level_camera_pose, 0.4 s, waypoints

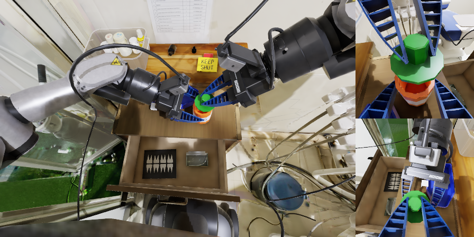R 44 352 210, -77 64 -5, -6 1 100, 22. L 34 430 216, 87 46 -21, -24 0 -97, 60. Camera 444, -8 91 40, 100 9 0
R511588302423564495494501600022 L508608304587546479476500403060

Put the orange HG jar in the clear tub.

R536584299423564495494500600000 L509608304586546479476500403045
